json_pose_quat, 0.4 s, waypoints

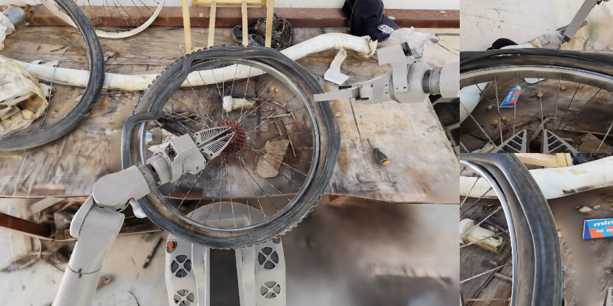R 511 -370 197, 49 50 -71, 45 -85 -28, 114. L 406 -49 179, 54 -79 -28, -84 -52 -17, 10. Base. Camera 80 -29 760, 41 -3 -91, -8 -100 0
{"right": {"position": [0.511, -0.370, 0.197], "rotation": [0.214, -0.909, -0.174, -0.313], "gripper": 0.114}, "left": {"position": [0.406, -0.049, 0.179], "rotation": [0.230, 0.671, -0.435, 0.555], "gripper": 0.010}, "base": [0.000, 0.000, 0.000]}

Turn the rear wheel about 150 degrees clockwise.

{"right": {"position": [0.537, -0.345, 0.162], "rotation": [0.222, -0.904, -0.173, -0.324], "gripper": 0.099}, "left": {"rotation": [0.229, 0.671, -0.434, 0.555], "gripper": 0.003}}
